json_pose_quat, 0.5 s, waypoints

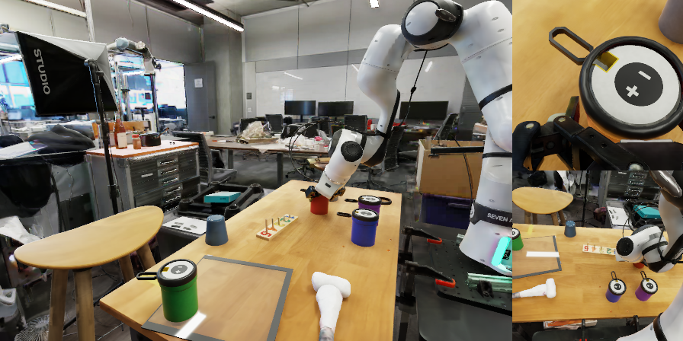R 508 -197 58, 41 -58 -71, -81 -58 1, 82. Camera 251 832 426, 46 -86 -23, -88 -48 -1
{"arm": {"position": [0.508, -0.197, 0.058], "rotation": [0.177, 0.822, -0.423, 0.338], "gripper": 0.082}}

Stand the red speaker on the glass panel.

{"arm": {"position": [0.508, -0.197, 0.056], "rotation": [0.176, 0.821, -0.425, 0.339], "gripper": 0.078}}
